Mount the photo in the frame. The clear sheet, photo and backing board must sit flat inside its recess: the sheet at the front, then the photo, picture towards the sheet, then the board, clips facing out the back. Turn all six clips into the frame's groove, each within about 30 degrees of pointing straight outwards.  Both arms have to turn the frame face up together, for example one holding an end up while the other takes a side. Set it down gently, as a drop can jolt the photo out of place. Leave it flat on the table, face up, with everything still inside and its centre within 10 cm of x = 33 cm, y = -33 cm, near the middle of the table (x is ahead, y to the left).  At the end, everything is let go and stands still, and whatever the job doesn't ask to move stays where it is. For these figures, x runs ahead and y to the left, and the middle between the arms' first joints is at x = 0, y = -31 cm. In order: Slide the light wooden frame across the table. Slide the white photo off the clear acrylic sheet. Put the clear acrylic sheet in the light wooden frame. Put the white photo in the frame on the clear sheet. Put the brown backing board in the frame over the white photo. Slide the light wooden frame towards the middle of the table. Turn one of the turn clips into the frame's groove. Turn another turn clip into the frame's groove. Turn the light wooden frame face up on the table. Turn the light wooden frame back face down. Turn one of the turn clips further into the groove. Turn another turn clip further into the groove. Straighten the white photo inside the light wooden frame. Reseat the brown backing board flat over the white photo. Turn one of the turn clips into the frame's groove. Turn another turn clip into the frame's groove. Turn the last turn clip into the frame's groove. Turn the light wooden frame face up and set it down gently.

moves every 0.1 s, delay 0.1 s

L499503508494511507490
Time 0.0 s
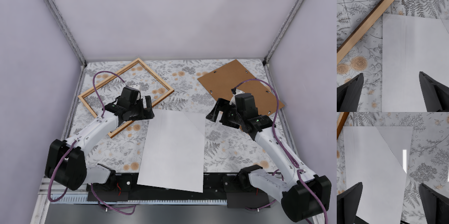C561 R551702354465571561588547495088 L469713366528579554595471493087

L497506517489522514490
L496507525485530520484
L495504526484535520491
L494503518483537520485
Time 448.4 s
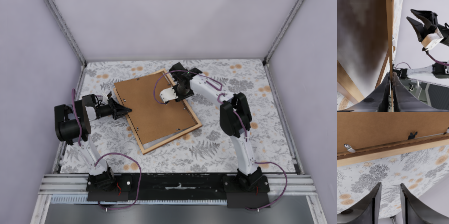C561 R520720400487595527458470585028 L450722379588522542518403513003

R499499501
R499499501
hold
R499499501
R499499501
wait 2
L500503499
L500506499502500499498
L500508499
L499511499503500498498
L499512499503500498498
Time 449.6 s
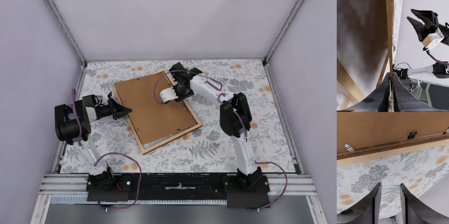C561 R520720401487595528458469585028 L450724379588521542518402511003

L499512498503500498498
L499509498
L499506498
L501505499
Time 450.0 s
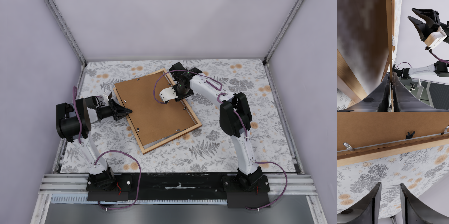C561 R520720401486595528458469585028 L450725379588519543516402510003

L502504499
L504505500
L504504501
L505504502
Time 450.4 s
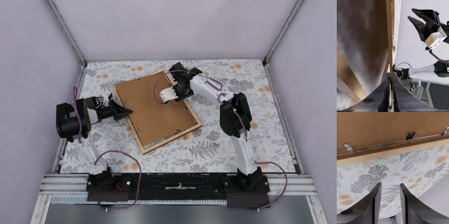C561 R520720401486595528458469585028 L451725379588518543516402510003

L506505502
L505505502
L503505502
L502504501
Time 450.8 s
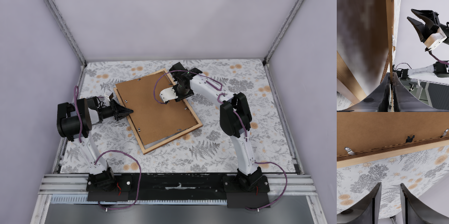C561 R520720401486595528458469585028 L452725380589518543515402510003

L501504501
L501505500
L501505500
L501504500
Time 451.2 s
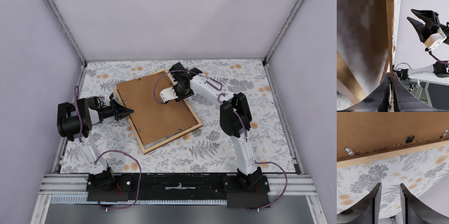C561 R520720401486595528458469585028 L452726380589518543515402510003

L501503501
L501502500
L500502500
hold
